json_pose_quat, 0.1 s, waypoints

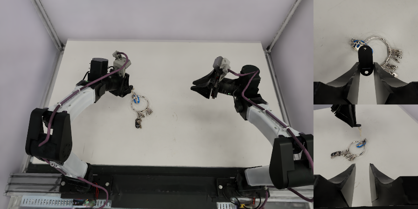R 332 -110 235, 33 94 -9, 94 -33 -1, 19. L 385 166 120, 55 -54 -64, -58 -80 17, 21. Camera -171 21 956, 50 1 -87, 2 -100 0
{"right": {"position": [0.332, -0.110, 0.235], "rotation": [0.392, -0.605, -0.426, -0.547], "gripper": 0.019}, "left": {"position": [0.385, 0.166, 0.120], "rotation": [0.203, 0.873, -0.244, 0.371], "gripper": 0.021}}

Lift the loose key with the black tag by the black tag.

{"right": {"rotation": [0.393, -0.606, -0.425, -0.545]}, "left": {"position": [0.374, 0.145, 0.155], "rotation": [0.263, 0.793, -0.369, 0.407], "gripper": 0.016}}
